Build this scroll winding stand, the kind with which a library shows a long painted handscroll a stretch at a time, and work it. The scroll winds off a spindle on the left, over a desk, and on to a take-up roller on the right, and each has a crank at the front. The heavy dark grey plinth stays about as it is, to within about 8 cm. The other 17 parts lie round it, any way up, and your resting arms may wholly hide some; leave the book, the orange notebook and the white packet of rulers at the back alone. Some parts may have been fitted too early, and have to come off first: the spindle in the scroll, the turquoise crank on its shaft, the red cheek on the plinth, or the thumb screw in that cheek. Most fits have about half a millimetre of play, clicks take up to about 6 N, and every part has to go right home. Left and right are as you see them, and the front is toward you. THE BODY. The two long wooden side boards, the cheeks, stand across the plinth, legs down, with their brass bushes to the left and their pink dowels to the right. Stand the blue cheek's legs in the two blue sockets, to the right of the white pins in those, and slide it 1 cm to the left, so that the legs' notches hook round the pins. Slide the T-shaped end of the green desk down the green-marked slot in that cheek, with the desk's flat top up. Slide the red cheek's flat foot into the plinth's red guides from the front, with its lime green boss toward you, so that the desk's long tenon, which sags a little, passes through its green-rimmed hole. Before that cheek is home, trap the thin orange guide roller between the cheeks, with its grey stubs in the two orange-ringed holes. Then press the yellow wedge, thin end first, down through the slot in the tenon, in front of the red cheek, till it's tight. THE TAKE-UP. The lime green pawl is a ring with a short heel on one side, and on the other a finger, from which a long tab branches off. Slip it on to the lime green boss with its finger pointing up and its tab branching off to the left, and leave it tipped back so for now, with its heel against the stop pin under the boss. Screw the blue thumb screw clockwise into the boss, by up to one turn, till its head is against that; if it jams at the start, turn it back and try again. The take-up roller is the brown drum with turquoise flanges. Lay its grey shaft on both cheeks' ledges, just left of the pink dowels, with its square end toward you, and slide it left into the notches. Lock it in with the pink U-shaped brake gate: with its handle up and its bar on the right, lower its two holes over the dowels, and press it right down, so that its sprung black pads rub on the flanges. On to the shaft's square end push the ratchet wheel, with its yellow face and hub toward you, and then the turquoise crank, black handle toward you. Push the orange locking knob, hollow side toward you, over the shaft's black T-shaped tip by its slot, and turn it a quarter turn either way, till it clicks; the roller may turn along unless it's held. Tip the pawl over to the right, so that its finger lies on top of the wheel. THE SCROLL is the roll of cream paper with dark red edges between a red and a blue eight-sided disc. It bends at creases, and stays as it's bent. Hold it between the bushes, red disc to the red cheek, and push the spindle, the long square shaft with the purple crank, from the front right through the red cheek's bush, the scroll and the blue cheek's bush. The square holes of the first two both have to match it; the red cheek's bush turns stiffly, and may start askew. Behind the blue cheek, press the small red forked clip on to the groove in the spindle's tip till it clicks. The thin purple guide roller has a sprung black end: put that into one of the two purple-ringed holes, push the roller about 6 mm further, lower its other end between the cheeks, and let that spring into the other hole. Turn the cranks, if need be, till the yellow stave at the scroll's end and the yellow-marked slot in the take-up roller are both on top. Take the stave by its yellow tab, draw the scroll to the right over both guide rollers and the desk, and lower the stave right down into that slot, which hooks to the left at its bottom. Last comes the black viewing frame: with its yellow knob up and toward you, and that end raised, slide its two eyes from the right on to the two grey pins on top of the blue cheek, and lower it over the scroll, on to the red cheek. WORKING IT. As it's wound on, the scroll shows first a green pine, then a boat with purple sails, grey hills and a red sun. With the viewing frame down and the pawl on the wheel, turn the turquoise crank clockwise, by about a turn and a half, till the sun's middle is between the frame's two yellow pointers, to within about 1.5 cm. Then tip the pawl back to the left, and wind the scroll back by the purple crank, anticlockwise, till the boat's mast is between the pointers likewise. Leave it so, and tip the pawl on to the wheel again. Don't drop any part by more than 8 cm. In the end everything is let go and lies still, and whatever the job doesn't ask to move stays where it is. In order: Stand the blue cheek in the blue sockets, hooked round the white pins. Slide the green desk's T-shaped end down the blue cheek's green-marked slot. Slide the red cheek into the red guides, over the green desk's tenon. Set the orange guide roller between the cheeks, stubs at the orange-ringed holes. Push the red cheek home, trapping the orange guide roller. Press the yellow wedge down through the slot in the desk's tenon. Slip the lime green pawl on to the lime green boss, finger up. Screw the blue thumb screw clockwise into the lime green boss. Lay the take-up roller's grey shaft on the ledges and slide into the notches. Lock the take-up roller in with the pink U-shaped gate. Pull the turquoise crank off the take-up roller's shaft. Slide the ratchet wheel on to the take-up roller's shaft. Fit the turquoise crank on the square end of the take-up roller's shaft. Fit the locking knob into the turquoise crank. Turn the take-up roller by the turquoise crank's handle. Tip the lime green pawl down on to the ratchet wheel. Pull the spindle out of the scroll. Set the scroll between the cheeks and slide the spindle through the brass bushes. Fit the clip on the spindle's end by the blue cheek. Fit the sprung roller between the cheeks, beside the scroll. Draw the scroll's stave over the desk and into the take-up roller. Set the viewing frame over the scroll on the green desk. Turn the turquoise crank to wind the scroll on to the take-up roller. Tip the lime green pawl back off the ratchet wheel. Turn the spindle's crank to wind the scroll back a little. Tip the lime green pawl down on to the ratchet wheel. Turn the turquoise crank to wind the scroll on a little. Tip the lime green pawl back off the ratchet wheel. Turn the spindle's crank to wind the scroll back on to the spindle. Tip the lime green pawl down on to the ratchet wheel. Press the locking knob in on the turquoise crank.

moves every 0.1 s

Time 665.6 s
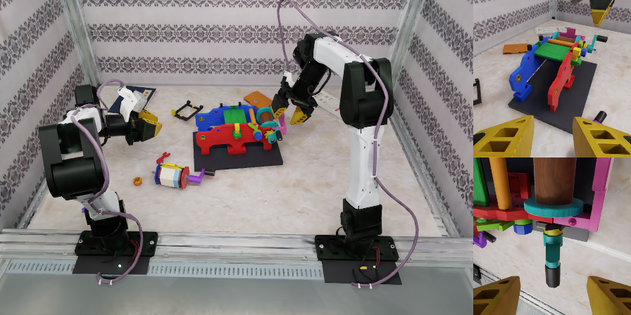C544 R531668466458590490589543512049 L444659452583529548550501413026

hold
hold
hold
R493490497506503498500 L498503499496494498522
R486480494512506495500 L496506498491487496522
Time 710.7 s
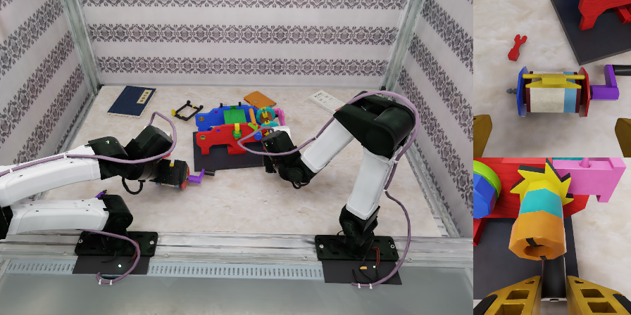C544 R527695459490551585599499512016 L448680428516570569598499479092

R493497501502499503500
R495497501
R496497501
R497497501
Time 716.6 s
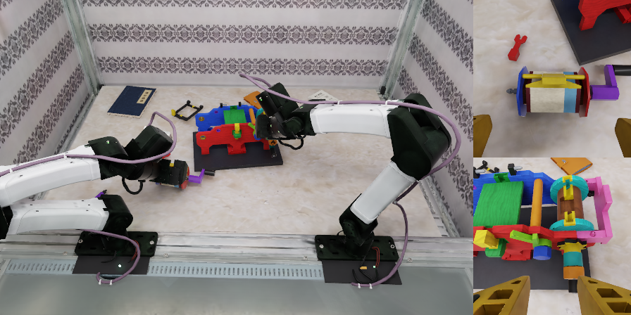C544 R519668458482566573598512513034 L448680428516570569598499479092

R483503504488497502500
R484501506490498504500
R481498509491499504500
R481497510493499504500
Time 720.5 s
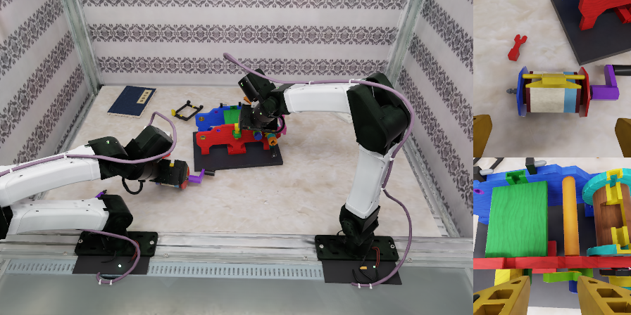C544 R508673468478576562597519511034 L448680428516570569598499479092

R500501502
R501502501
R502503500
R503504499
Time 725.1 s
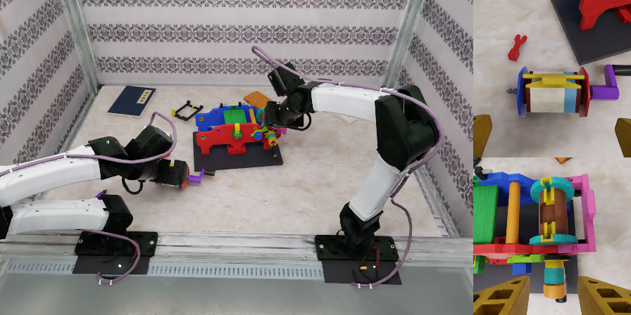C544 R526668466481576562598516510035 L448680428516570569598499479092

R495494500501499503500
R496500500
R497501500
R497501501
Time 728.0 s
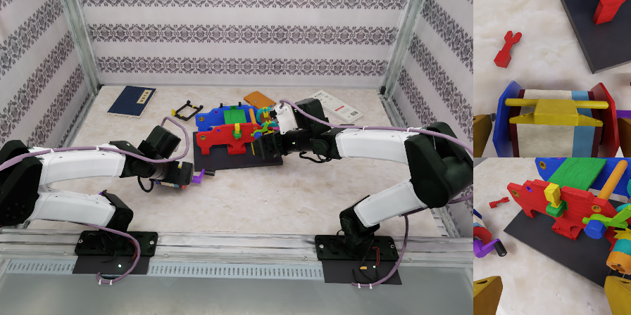C544 R515672445434552554572522566077 L450691437512574566598503480092

R464508482516475509500 L501501502
R465509485515477508500 L502500502
R469507488515481508500 L502500502
R472504489514483508500 L502500502
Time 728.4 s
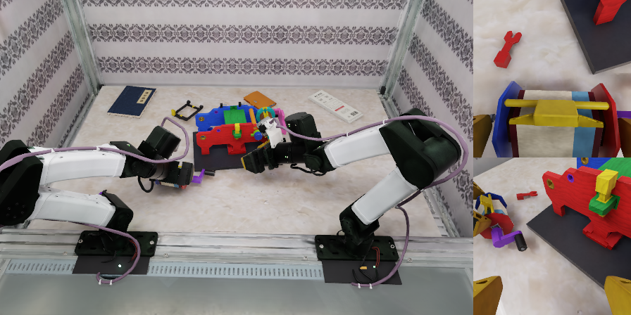C544 R506680442422545544556520580077 L450691438512573567598502480092

R474502489513485508500
R476502490513486507500
R478503490512487506500
R481503490510487506500
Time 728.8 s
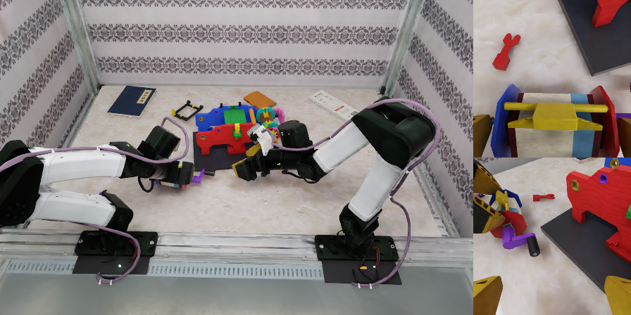C544 R499683440416538538546516587077 L450691438513573567598502479092

R483503490510488506500
R483504490509489505500
R483505489509489505500
R484504489508489505500
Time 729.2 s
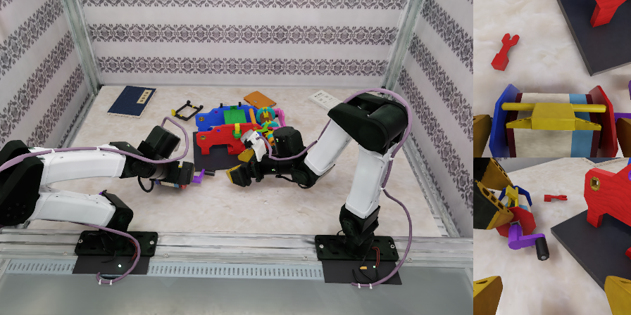C544 R494688439412534532539513591077 L450691438513573567598502479092

R485502491508490505500
R485500491508490505500
R485498492508491505500
R485497494508491505500
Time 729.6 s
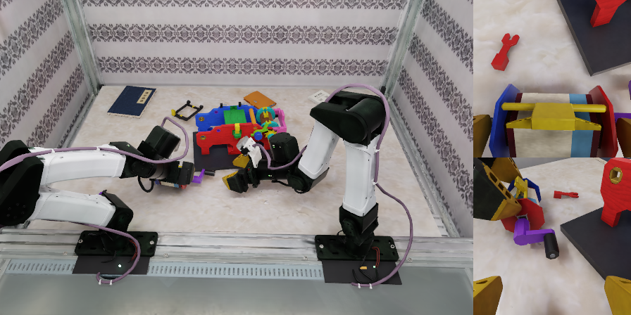C544 R491692438409532528533512594077 L450691438513573567598502479092

R486496494508492504500
R486497494508492504500
R487498493507492504500
R488500494506493503500
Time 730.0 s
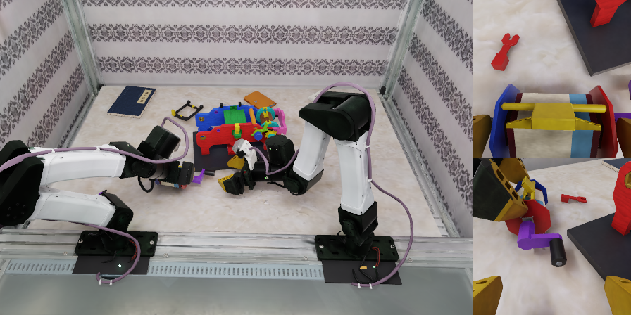C544 R488693437408529524528509596077 L450691438513573567598502479092

R490499494506493503500
R490498494506493503500
R490500493505493503500
R490501493505493503500
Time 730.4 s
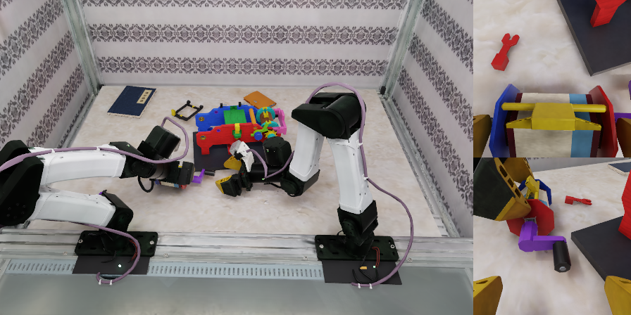C544 R485694437406527522525507597077 L450691438513573567598502479092

R493500493504494502500
R495497494504495502500
R496495494504496502500
R497496494503497501500
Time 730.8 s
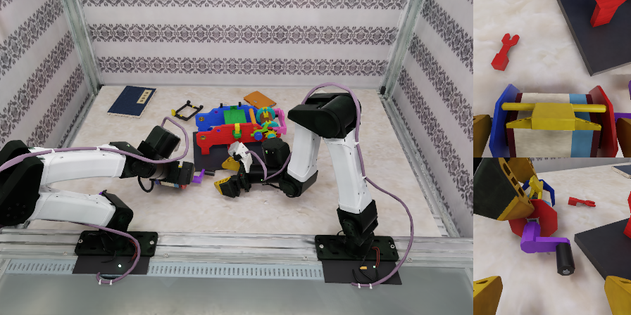C544 R484695437406526521523506597077 L450691438513573567598502479092

R497497494503497501500
R498498494503497501500
R499498496502497501500
R500500497
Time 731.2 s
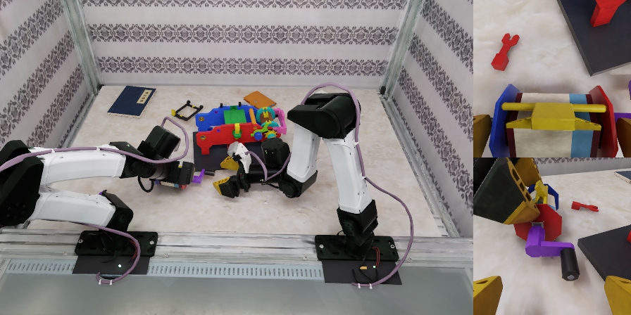C544 R484694436405524519521504598077 L450691438513573567598502479092

R500501498
R501502499
R501502499
R501502500
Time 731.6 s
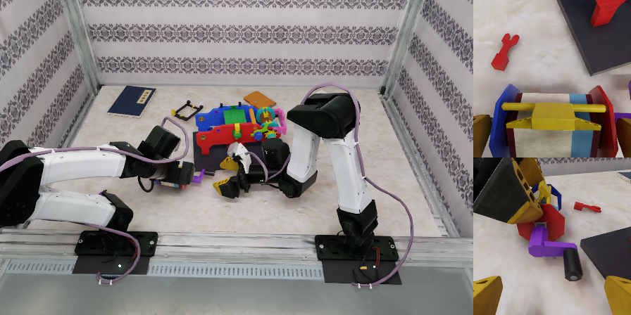C544 R483694435405524518519504598077 L450691438513573567598502479092

hold
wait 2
L499500500500500500460
L499500500500500500460
L500500500500500500460
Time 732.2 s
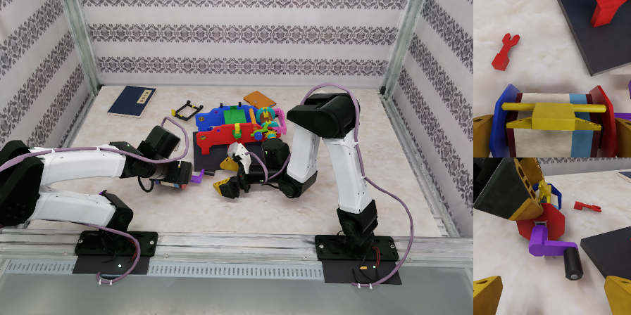C544 R484694435405524518519504598077 L450691438513573567598502479082

L500500499500500500460
L500500499500500500460
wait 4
R494507503498502497495
R488514505495504495495
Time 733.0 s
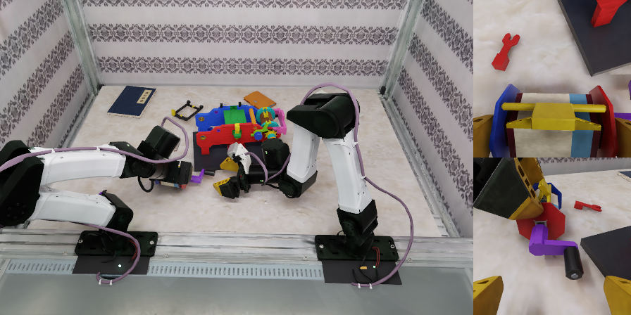C544 R483694435405525518519504598075 L450691438513573567598502479082

R483514507495504496500
R480513508496504496500
R482510509496505497500
R482508509496505497500
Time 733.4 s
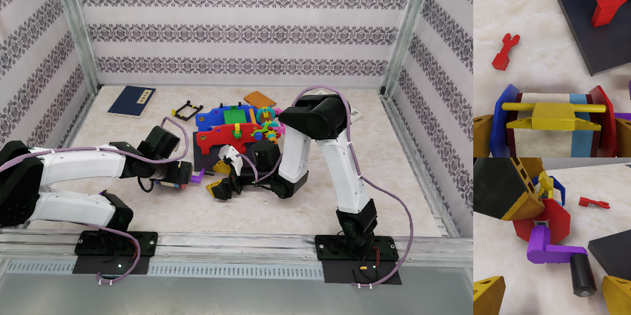C544 R477697436405527517519505598073 L450691438513573567598502479082

R483508508496504497500
R484508508496504497500
R488508507496504497500
R487502506499502499500
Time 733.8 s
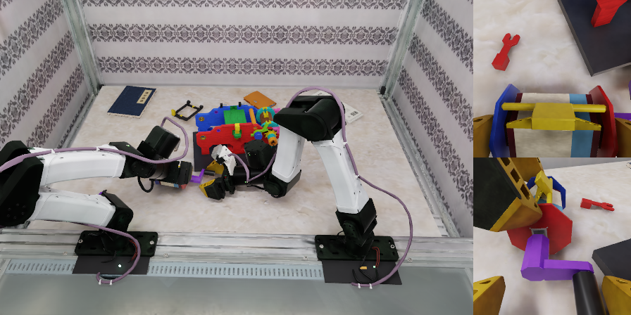C544 R473698437405527517519506598073 L450691438513573567598502479082

R486496505501500501500
R488495505
R492497503
R495500502
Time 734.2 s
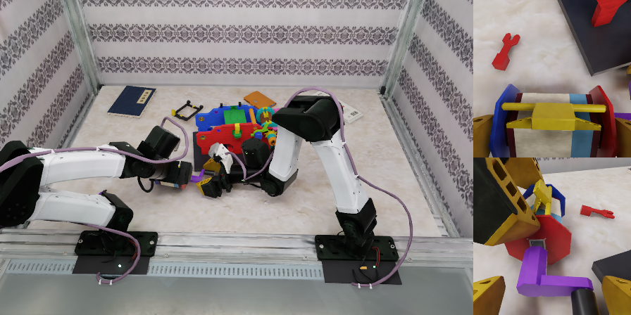C544 R471697438405525517519505598073 L450691438513573567598502479082

R496501502
R496501502
R496501502
R497501502
R498502502
R500502502
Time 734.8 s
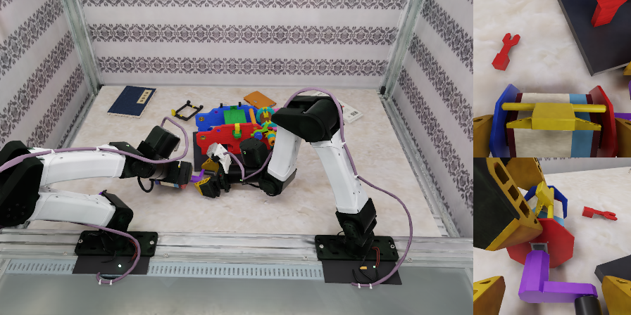C544 R470697437405526517518505598073 L450691438513573567598502479082

R500502502
hold
hold
hold
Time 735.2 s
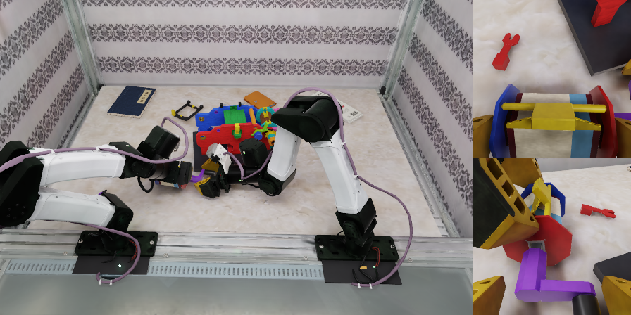C544 R470697438405527517519505598073 L450691438513573567598502479082

hold
R500499500500500501460
R500499500500500501460
R500499500500500501460
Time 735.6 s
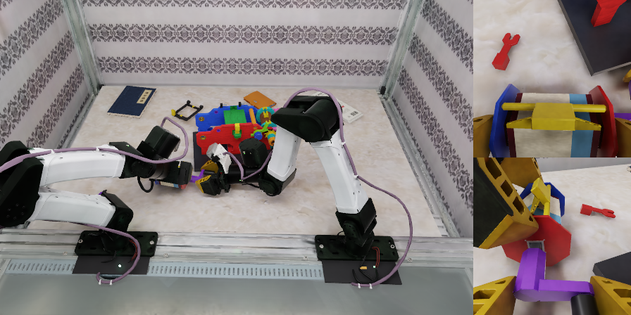C544 R470697438405527517519505598053 L450691438513573567598502479082

R500499500500500501460
R500499500500500501460
R500499500500500501460
hold
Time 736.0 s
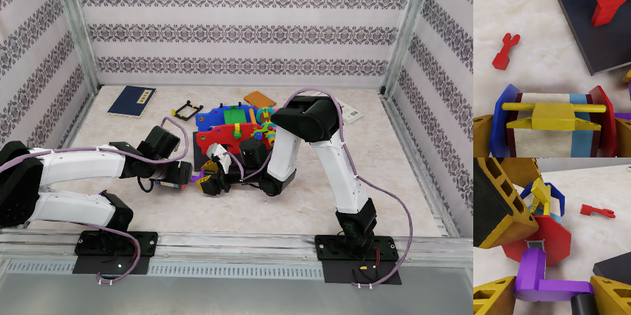C544 R470697438405526517519505598053 L450691438513573567598502479082

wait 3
R502500499499500499490
R505501499
R508501498
R510502498499499499490
R513502497499500500490
R515502495
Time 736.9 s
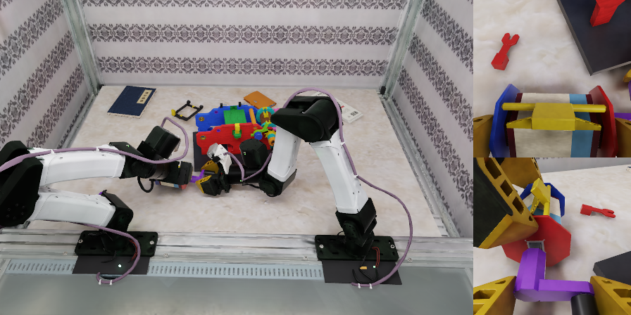C544 R470697438405526518520506598053 L451691438513573567598502479082

R516502495
R517502495 L498500501
R518503494500500498490 L497501501
R520504494 L496501501
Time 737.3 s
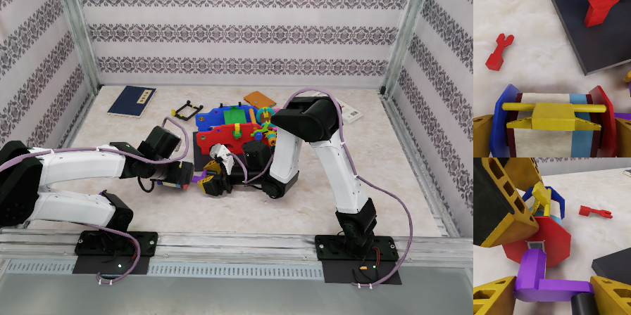C544 R472697437405524519521505598053 L452691438515573567597500478082

R519504494499500497490 L495501501
R519504495499499496490 L495501502
R518504495498498495490 L495501502
R519504495498498495490 L495501502
